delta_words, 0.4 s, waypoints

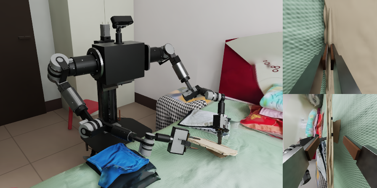R 317 710 1112, 93 31 21, -23 92 -32, 50. L 493 772 1223, -13 82 -55, -62 -50 -60, 5. Base. Camera 798, 0 34 94, 100 0 0

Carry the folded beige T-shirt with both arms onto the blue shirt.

R right 22 down 7 away 6 tipaway 0 close 40 L right 1 close 5 B500500500
